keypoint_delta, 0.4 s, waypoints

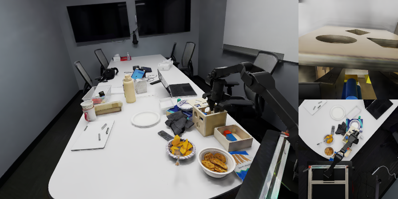R 347 491 828, -8 100 0, 31 3 -95, 26. Camera 602, -4 41 91, 100 10 0

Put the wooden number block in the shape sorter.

R499504501497500512505500487
